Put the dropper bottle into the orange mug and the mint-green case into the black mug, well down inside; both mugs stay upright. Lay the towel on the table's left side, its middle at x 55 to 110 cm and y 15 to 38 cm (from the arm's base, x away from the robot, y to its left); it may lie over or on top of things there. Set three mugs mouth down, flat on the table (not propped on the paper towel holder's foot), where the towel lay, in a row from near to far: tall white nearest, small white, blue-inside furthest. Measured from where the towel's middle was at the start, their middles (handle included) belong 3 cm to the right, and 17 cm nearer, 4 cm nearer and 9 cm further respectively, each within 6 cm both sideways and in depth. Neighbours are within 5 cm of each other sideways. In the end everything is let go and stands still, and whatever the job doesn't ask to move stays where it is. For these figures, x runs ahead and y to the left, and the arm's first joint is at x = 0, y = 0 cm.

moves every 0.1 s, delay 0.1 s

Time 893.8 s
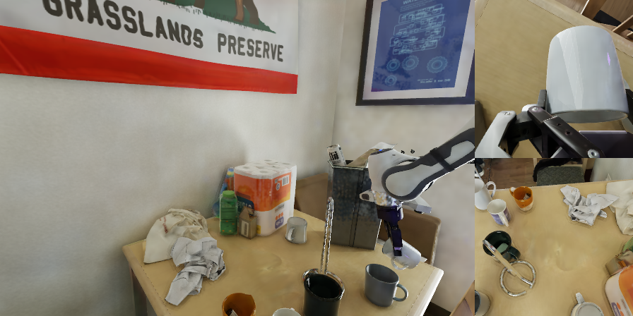C512 R637614429526596489463499407077e661486344

R509520520495486479490
R509521520495486479490
R507522520496487480490
R506523520497488482490
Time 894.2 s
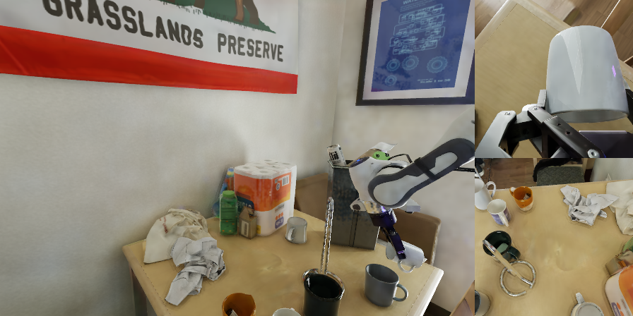C512 R640616429547587487476499403077e655491349

R504528520499491486490
R504533519500493489490
R503528518500496493490
R502522516500497496490
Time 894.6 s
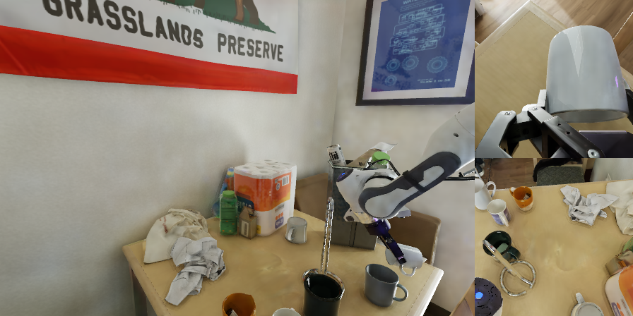C512 R642621430559580489484499401077e650496354

R501515516501498497490
R501510516501498498490
R500509515502498498490
R500509513501498498490
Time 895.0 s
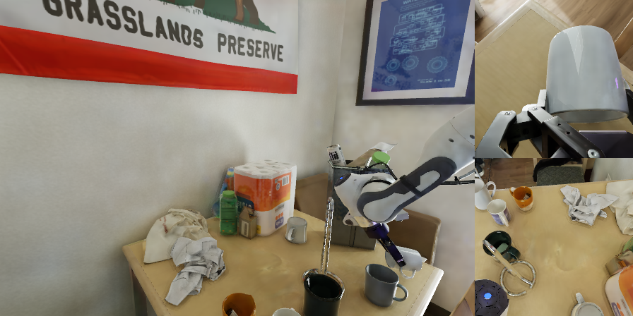C512 R642623431560579489484499401077e650498356

R499510510
R499509507
R499506504
R500502502
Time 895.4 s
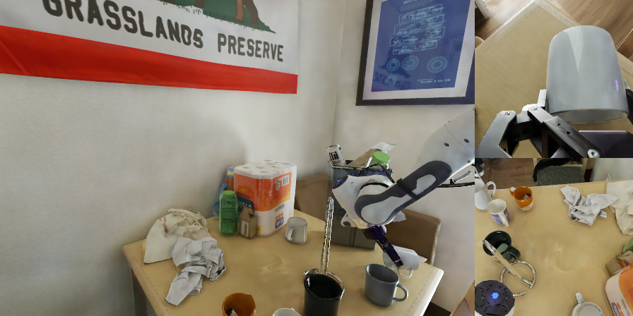C512 R642625434562578490485499401077e649501357

hold
R501497499
R501497499
R501497498
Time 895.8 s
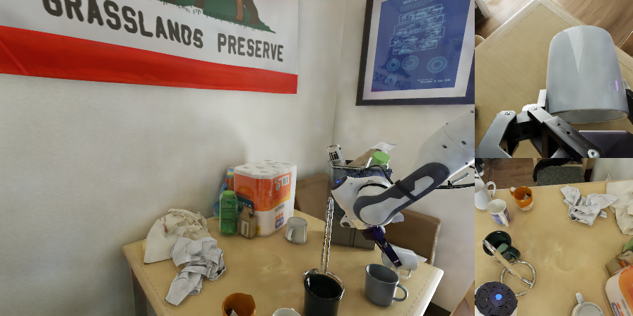C512 R642626435562578490485500401077e648502358

R500497498
R500497498
R500497498
R500497498
R500497498
R500502497
R500508497
R500512496
R500515497
R500516498
